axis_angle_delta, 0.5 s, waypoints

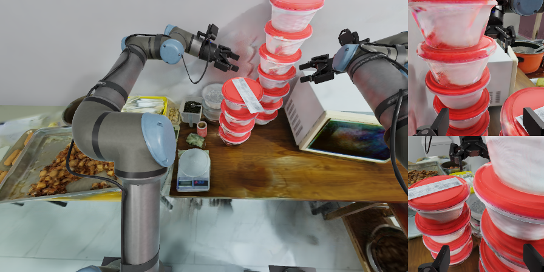R 709 -363 373, 22 85 -48, 97 -25 0, 88. L 768 -119 382, -9 -94 -33, -99 10 -1, 88. Camera 80 -4 767, 60 4 -80, 4 -100 -2

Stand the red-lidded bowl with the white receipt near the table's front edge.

right position: -8.8 9.9 -4.0; rotation: 0.98 -0.16 0.07 4.5
left position: -7.8 10.0 -4.0; rotation: 0.82 -0.11 -0.56 13.8
